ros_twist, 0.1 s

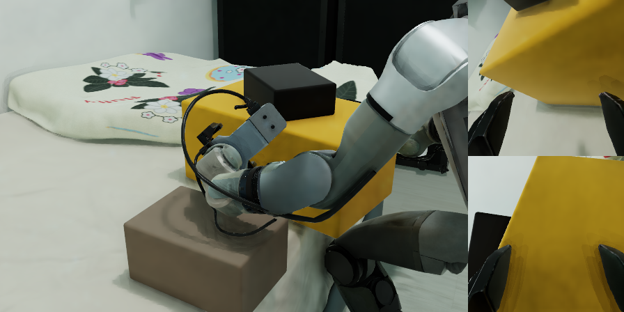R 330 -207 559, 89 41 18, 20 1 -98, 78. L 363 58 582, 52 -82 -22, -66 -22 -72, 78. Camera -176 682 941, 60 -69 -42, -76 -65 -2

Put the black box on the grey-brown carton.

right_twist: {linear: {x: 0.000, y: 0.000, z: 0.000}, angular: {x: 0.00, y: 0.00, z: 0.00}}
right_gripper: {position: 0.078}
left_twist: {linear: {x: 0.002, y: 0.004, z: 0.000}, angular: {x: 0.00, y: 0.00, z: 0.00}}
left_gripper: {position: 0.078}
